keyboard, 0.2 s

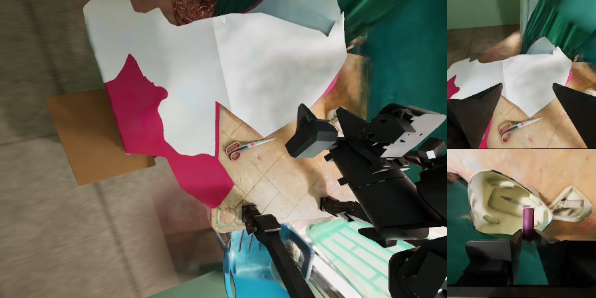R 809 341 -68, 7 99 15, -71 -6 71, 17. L 251 216 51, 3 61 79, 100 -2 -2, 86. Camera 515, 25 97 -7, 97 -25 0

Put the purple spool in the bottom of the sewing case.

R> d3 f39 w4 x17
